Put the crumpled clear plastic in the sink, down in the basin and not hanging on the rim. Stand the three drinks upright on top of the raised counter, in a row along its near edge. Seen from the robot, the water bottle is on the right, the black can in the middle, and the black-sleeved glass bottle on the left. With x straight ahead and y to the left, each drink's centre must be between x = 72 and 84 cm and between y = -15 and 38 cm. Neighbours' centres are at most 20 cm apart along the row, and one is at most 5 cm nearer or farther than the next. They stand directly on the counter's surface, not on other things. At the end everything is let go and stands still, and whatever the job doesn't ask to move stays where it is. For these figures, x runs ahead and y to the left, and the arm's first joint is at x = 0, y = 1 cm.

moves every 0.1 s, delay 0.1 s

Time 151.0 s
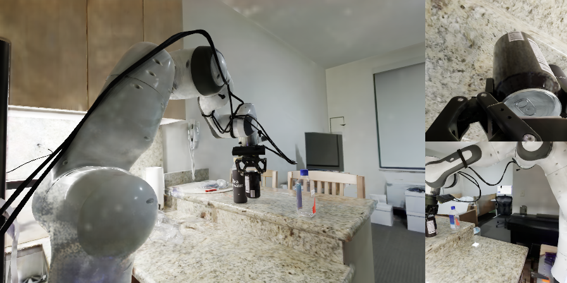C498 R548539489509597524406501533067e485456370

R543499499
R542507499500501501490
R540514499
R530522500
R521527501
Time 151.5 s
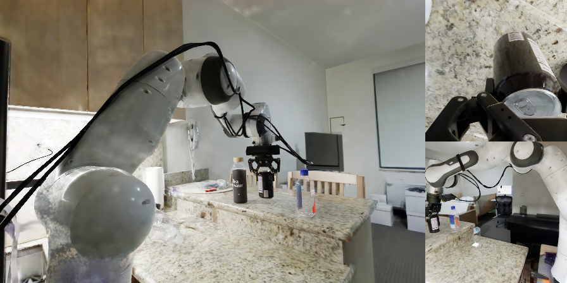C498 R562542488509597523406500535067e490461372

R512525503
R508522504
R506516504
R506511503
R505506502502500498522
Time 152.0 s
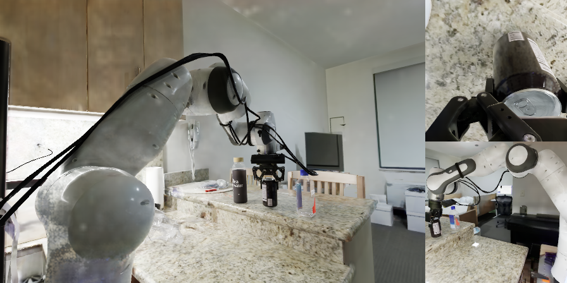C498 R564551488507597522406499535067e493465375

R505502501502500498522
R504501501502500498522
R503501499501500498516
R502504498501500499507
R501505497
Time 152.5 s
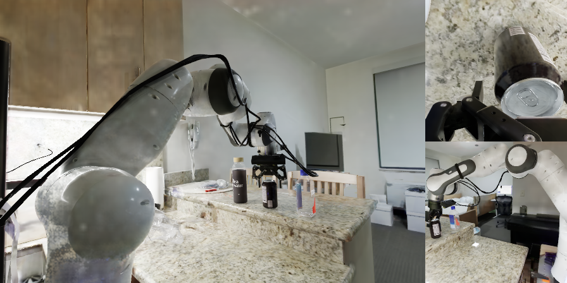C498 R565550489508597524406499535088e494465375

R501505496
R500506496
R499504496
R499502497
R498500498
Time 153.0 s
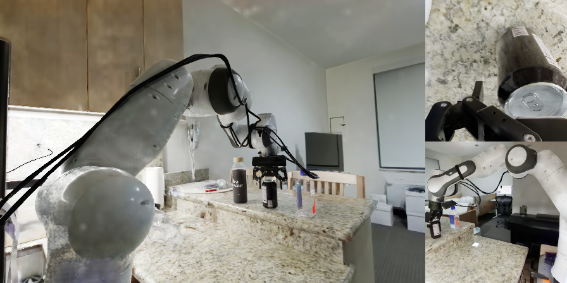C498 R565552489509597525406500535088e494465375

R498498498
R497487496
R496476494501500499500
R495463490
R493454486502500499500
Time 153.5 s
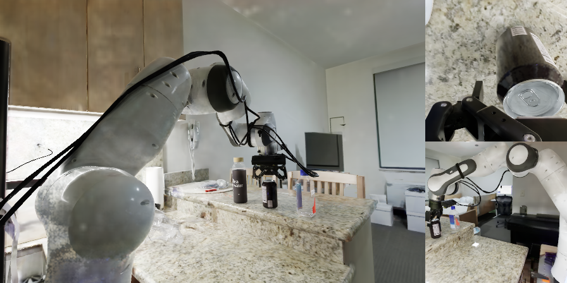C498 R565547488510596526406500535088e492462373

R491449483
R490448480502500500500
R492465482
R494482486
R495497491
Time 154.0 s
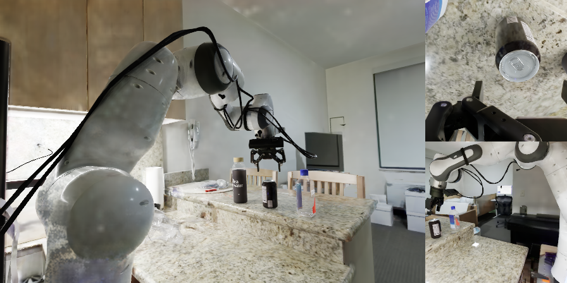C498 R563529484512595530407501536088e487455367

R497505495
R498506497
R499504499
hold
hold
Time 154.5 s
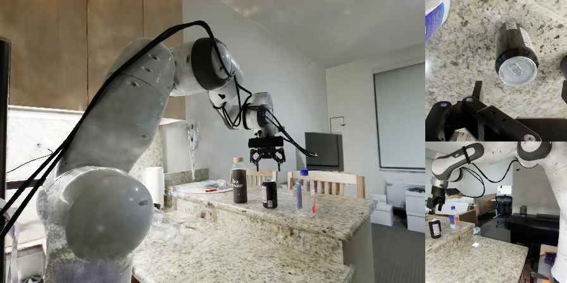C498 R562530483511595529406500535088e486454366

hold
R501499502
R501499502
R502499502
R502499502
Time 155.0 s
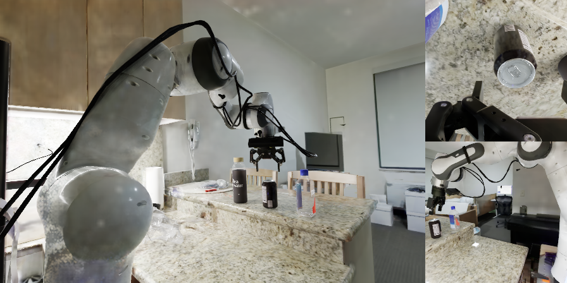C498 R562530482511595529406500535088e487454366

R502499502
R502500502
R502501502
R501501502
hold
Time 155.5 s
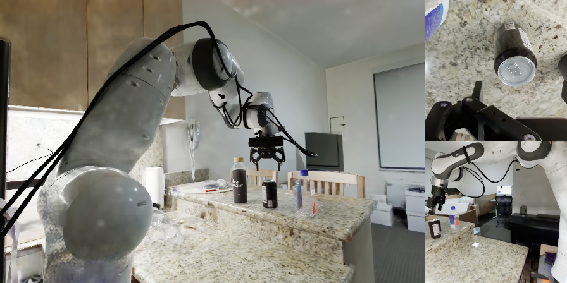C498 R562530483511595529406500535088e487454366

hold
hold
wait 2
R490502503499500500500e498500501
R464507513498499502500e492498504
R424514525496498504500e482496507
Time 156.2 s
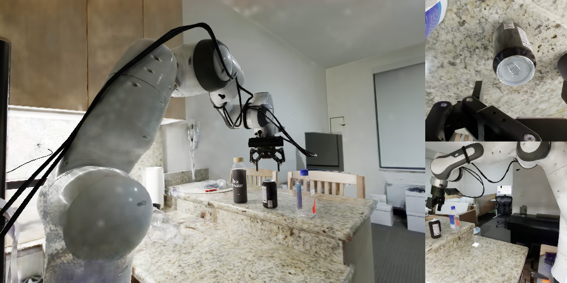C498 R560530484509595529406499534088e486454367

R380523534494498506500e471493509
R400520525495500504500e475493507
R376523519493500504500e468489504
R354526506491500504500e461486500
R387519497492500502500e468486496
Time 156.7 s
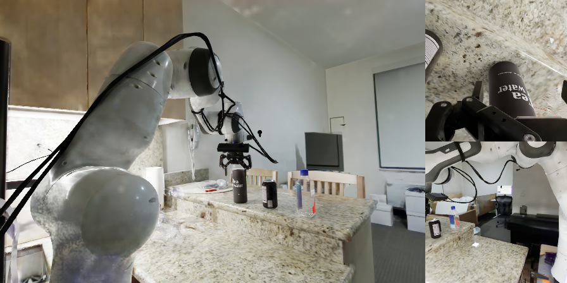C498 R516539499499597523405492529088e478454371

R363521486491499500500e461483493
R350523471490499499500e457482489
R388517470492501498500e466484487
R379519459491500497500e463483485
R383519448491500495500e464483482
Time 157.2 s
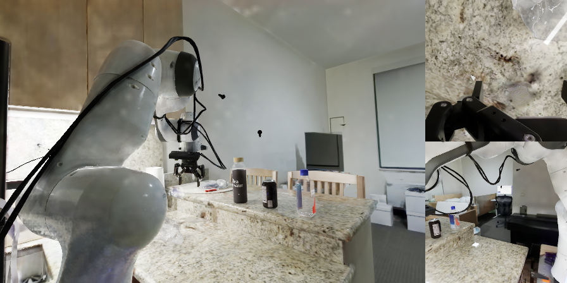C498 R461547497495599511403492524088e465451373

R384521440492499494500e465484481
R399518440494499493500e468485480
R434512451496501494500e477486480
R474506467498502495500e487489483
R501502481500503496500
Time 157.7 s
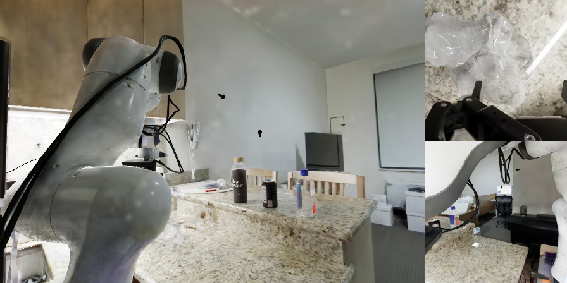C498 R422553481498600502402497519088e456449371

R512500488500504497500
R513500490501504497500
R510500490501503497500
R508500490501503497500
R506499492501503497500
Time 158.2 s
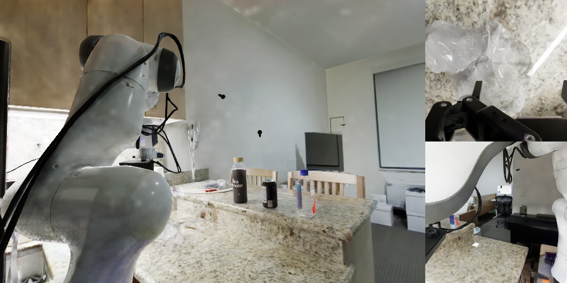C498 R424554480499600502402499521088e455448369

R504498495
R502499498
hold
R499501502
R498502503
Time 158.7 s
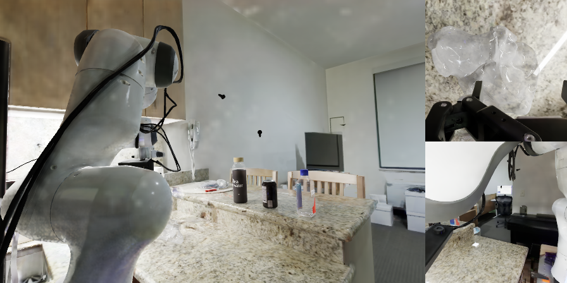C498 R425553478501600503403501523088e454446367

R498502503
R498501503
R498501502
R498501502
R499501502
R499501502
R499515503499500501487
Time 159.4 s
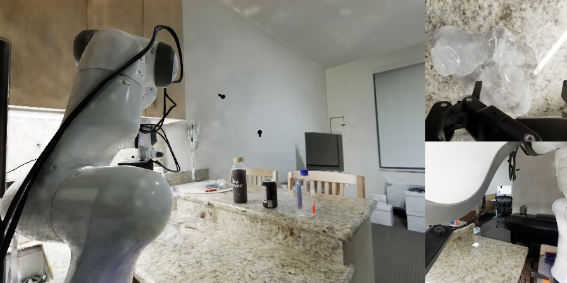C498 R425553478501600503403501523088e455447368

R499529503497500501487
R499542503497500501488
R499550503497500501500
R499540503
R499536502
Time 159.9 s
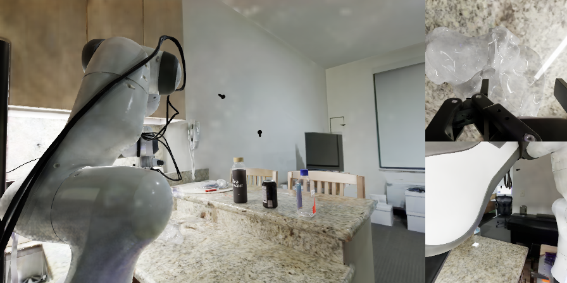C498 R425566478501600500403501523074e456450373

R499531501
R499526500
R499523499
R499514499500500500460
R500507499500500500460
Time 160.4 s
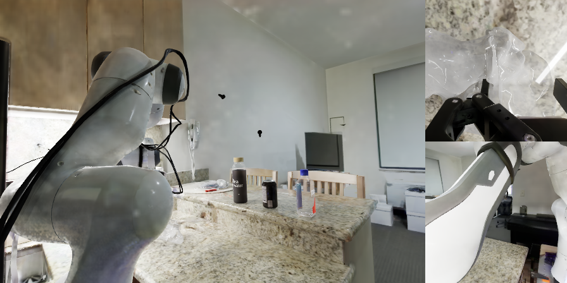C498 R425576479500600500403500523073e457454378

R500502500500500500460
R501499500500500500460
R501499500500500500460
R501499500500500500460
R501499500500500500464
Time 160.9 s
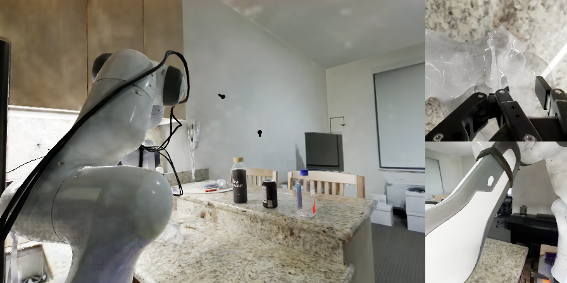C498 R425577479500600500403500522027e457454379

R501499500500500500473
R500499500500500500482
R500499500500500500485
R500499500500500500485
R500499500500500500485
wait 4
R500491500
R500482500
R500467499
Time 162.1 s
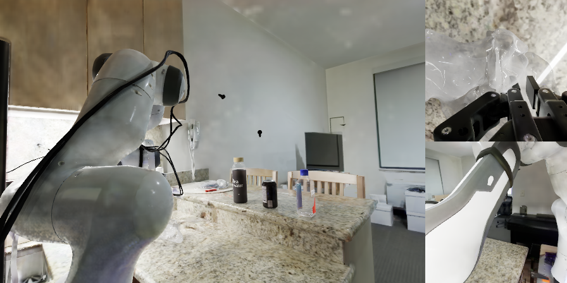C498 R425576479500600500403500523015e456453377

R500454497
R499446495
R498443493
R498460493498498502490
R499477493498498502490
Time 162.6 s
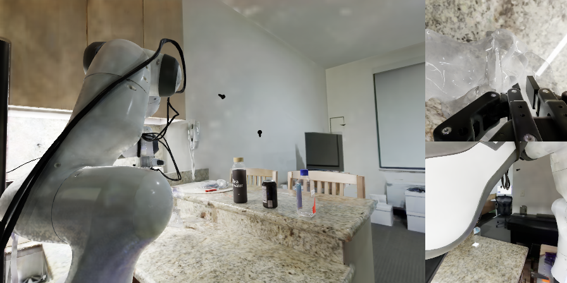C498 R425558480502600502403502524015e455450372

R499493493497498502490
R498501493496498503490
R498503493496498503490
R498503494497498503490
R498502496498498502490
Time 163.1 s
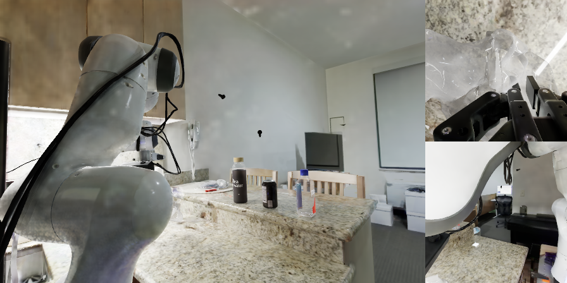C498 R425556479501600501403501523015e455448370

R498502498
R498502498
R498501499
hold
hold
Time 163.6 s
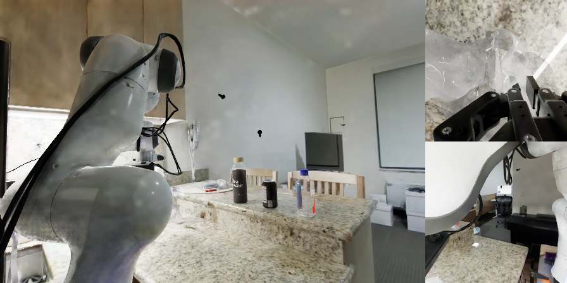C498 R425557479500600500402500522015e455448370

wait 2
R501500500e500500500
R502501500500498500490e501500501
R503502500500496500490e503501501
R505504499499492500490e505501501
R507506498499489500490e507501502
R509508498500485500490e508502502
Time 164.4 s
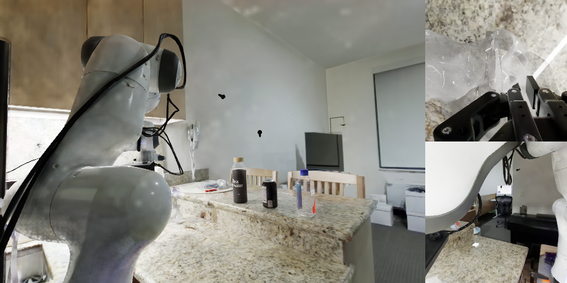C498 R425557478499600499401499516015e457448370

R511510497500482500490e510502502
R512511498501479500490e512502501
R513511498501477500490e514502501
R514511499502475500490e515502501
R514511500503472500490e517502500
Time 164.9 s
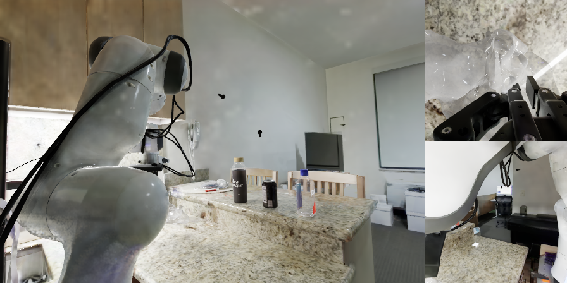C498 R429560476497600497400497490015e461449371

R514510500504470501490e518502499
R514509500504468501490e519502498
R514508501505467502490e520502497
R514506501506465502490e521502496
R514505502507464502490e522502494
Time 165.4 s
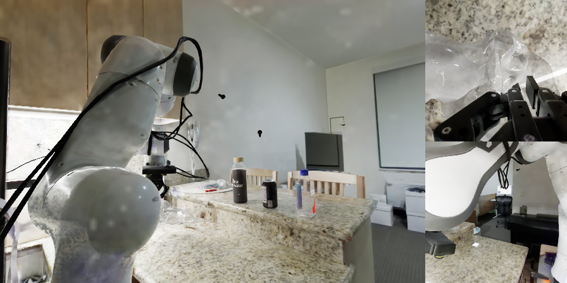C498 R434562475495600497412494452015e468450370

R514503502508463502490e523501493
R514500502508462502490e524501491
R513498502509462501490e524501490
R513495503510462501490e524501488
R513493504511461501490e524501486
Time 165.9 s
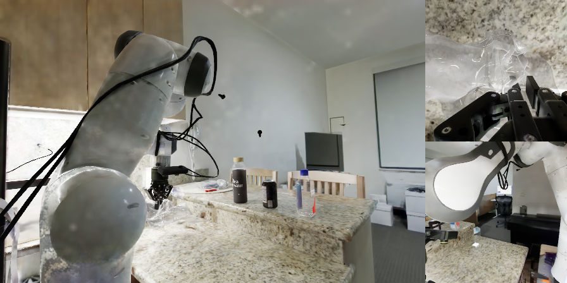C498 R440561474492600501444496417015e476450366

R513490504512461500490e523500485
R514488505513462500490e523500483
R513486505513462499490e522500482
R513484505514463498490e521500481
R513483505514464497490e520500480
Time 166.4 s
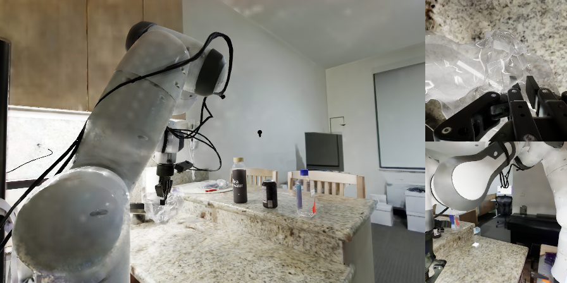C498 R445556474489599508490507401015e484450360

R513481505515465497490e518500479
R513481506515467496490e517500479
R513480506514468496490e516500479
R513480505514470495490e514500480
R512479505514471494490e513500480
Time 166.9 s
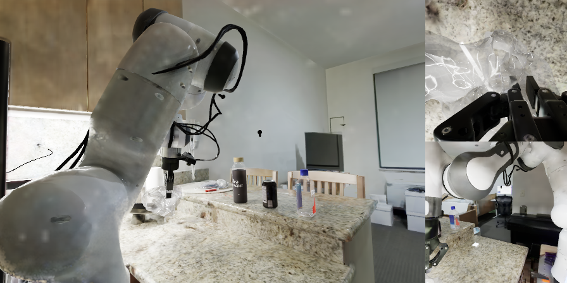C498 R451548474488598518532521407015e490449353

R511479505513474494490e511499480
R510480505513476494490e510500482
R509482505512478494490e508500483
R508484504511481494490e507500485
R507486504510484495490e506500487
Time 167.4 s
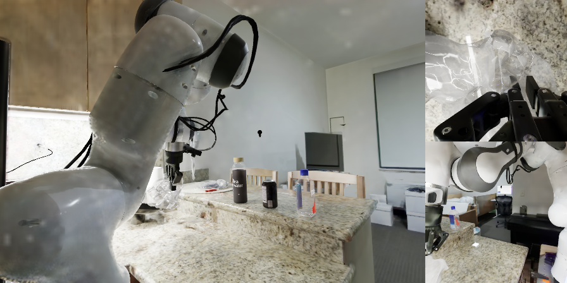C498 R455541474488596525559527424014e493449346

R506488504509487496490e505500489
R504490505508490497490e504500491
R503493505506493498490e503500494
R501496505505496499490e502501497
R500497505504498499490
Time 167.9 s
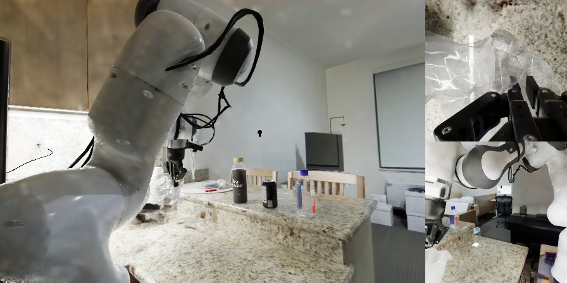C498 R457538474488595529569529434014e494448343

R499498506504499499490
R500498506504499499490
R500498506504499499490
R500499504
R501500503
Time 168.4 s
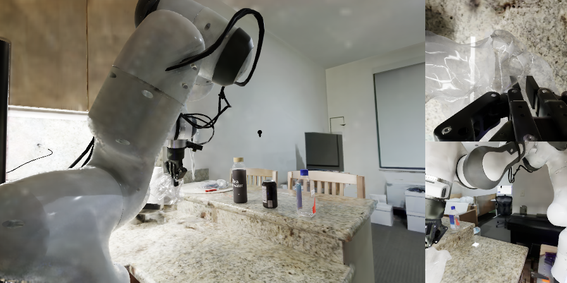C498 R457537475489594531570530435014e494448343

hold
hold
hold
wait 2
R487505493501497503490
R475510486501493506490
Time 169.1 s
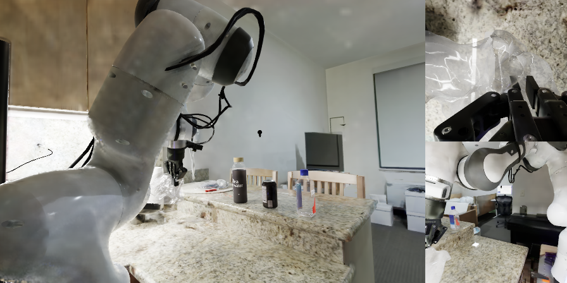C498 R457537475488594532571531436014e495449342

R474510485501493506490
R469511482502491507490
R465511480502490508490
R460513477502488510490
R457514475502487510490
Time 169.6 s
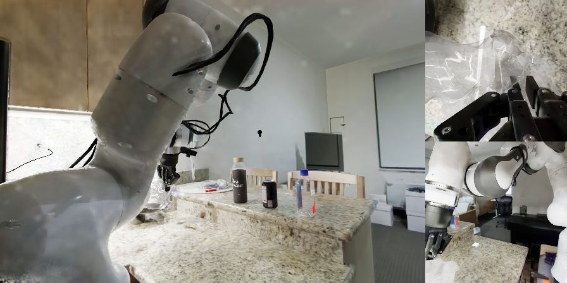C498 R445542469478592532574537444014e499451341

R456514475502487511490
R455513475502487511490
R454513476502486512490
R454514476502486512490
R454516477501487512490
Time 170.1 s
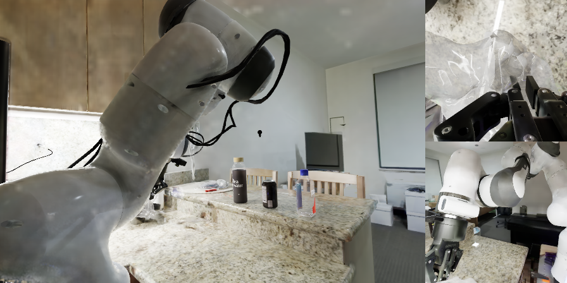C498 R430548460463588530577547456014e505456341

R454517477500487512490
R453517477500487512490
R453516477500487511490
R454516477500487511490
R454516477500487511490
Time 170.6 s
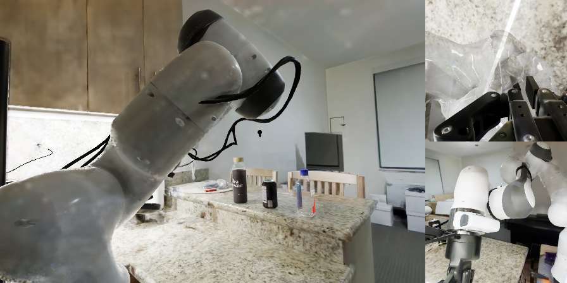C498 R414554452449582524576557467014e511463346

R454517477499487511490
R454517477499487512490
R454517477498488512490
R454517476498488512490
R454517476498488511490
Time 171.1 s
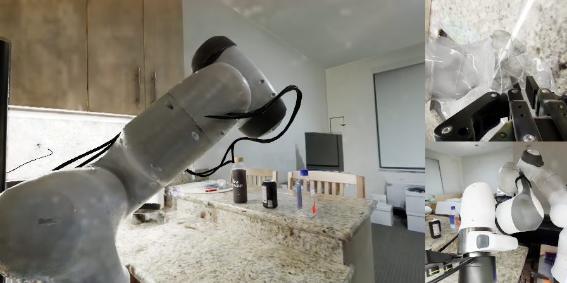C498 R399560443436575515572566477014e514472355

R453517476498488511490
R453517476498488511490
R453518476497488510490
R453519476497488510490
R453519477497488510490
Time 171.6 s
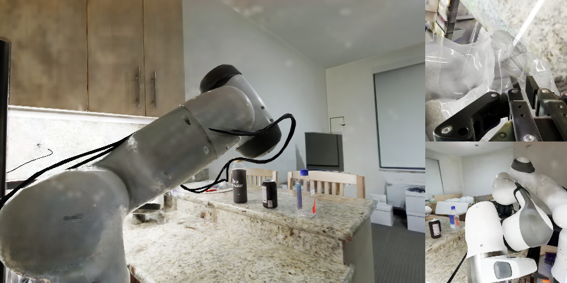C498 R383565434426567504566573484014e515482366

R453520480497488509490
R453521482497489508490
R452521483496489508490
R452522484496489507490
R451523485497490506490
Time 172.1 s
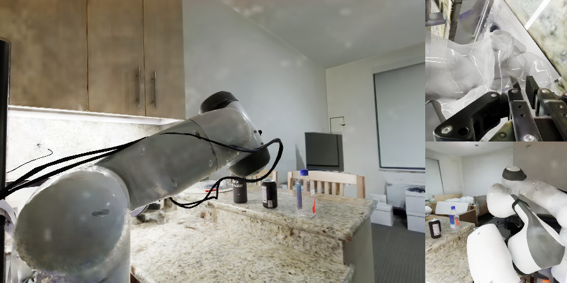C498 R367571426420560492560579489014e511493378

R451524485497490505490
R450526486497490504490
R450527487497490503490
R450527489498491502490
R450529490498491501490
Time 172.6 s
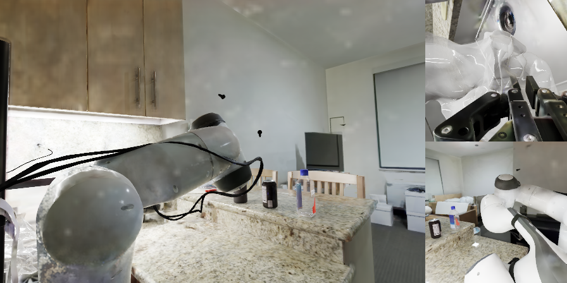C498 R351578421419555481557582493014e502503390

R451529491499491500490
R451530491499491500490
R451532492500491498490
R452534493500491497490
R452536493501490496490
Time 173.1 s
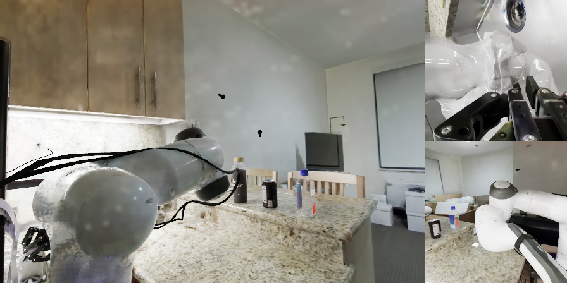C498 R334585418420554475557582497014e487510400

R455539494503489493490
R458543494505487491490
R461544495506487490490
R468547496510485487490
R473549498513484485490
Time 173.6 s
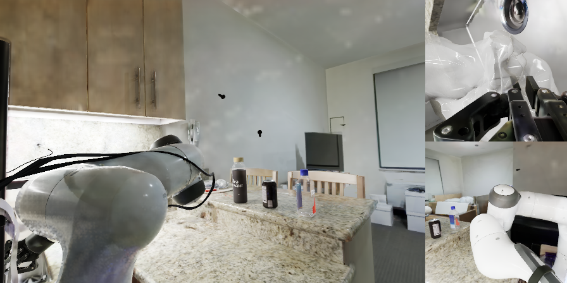C498 R319595417427561469562578509014e469514406

R483548499515485484490
R491545502516486483490
R500540504516487483490
R507535505516489483490
R511530506516490484490
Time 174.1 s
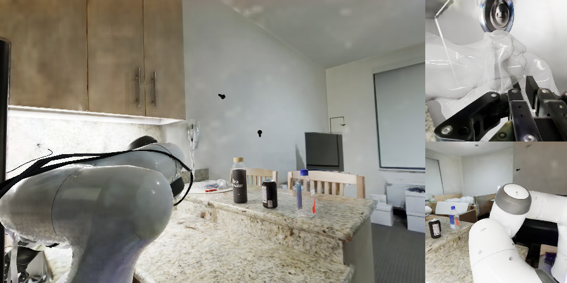C498 R313609417440575471568566531014e454512408

R513527505515492484490
R512521503511495487490
R510518502509496488490
R509516502508497489490
R509516502507498490490
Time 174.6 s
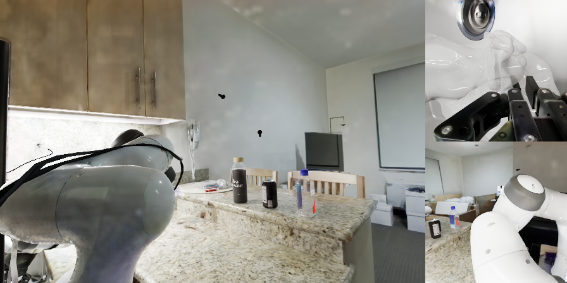C498 R315614418449583478571555544014e447506407

R508516501507498490490
R508516501508498490490
R507515501508498491490
R506513502507499492490
R505510502505500493536
